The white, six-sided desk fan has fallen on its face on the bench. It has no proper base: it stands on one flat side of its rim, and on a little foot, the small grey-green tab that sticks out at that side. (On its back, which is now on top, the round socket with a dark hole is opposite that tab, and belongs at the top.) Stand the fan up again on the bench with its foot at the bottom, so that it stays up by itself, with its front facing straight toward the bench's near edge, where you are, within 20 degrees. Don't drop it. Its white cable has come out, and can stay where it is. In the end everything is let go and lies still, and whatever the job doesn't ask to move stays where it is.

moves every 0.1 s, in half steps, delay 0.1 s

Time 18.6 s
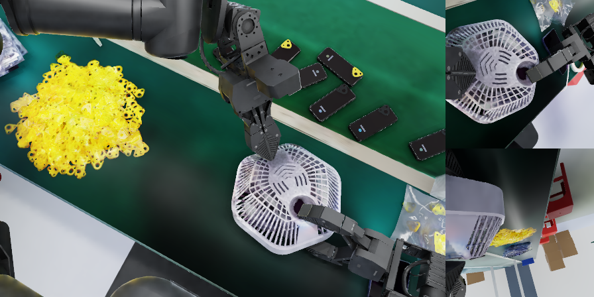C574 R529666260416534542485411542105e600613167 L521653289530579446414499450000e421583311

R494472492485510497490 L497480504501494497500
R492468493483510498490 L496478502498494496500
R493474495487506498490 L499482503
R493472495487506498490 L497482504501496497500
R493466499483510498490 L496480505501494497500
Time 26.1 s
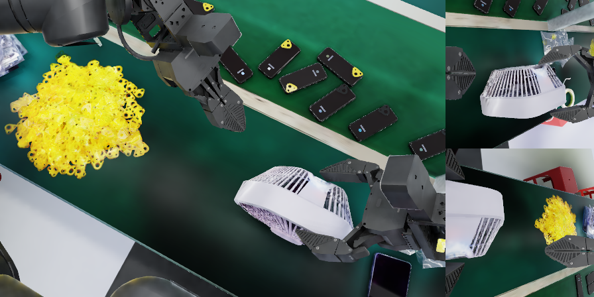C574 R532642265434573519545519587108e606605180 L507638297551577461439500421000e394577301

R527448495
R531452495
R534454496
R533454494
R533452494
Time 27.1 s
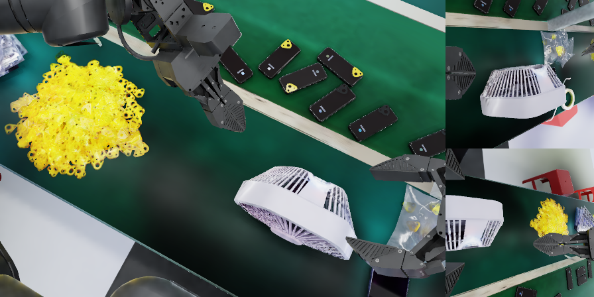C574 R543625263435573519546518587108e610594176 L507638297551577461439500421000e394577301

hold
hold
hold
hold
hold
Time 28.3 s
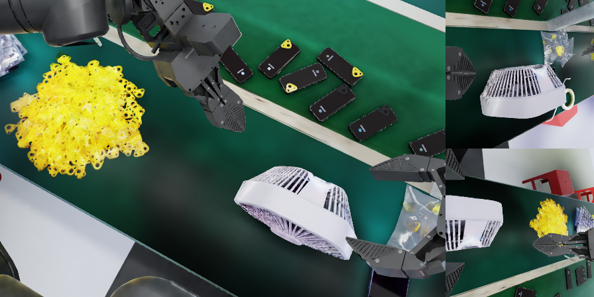C574 R543624262434573519545518587108e610594176 L507638297551577461439500421000e394577301

done
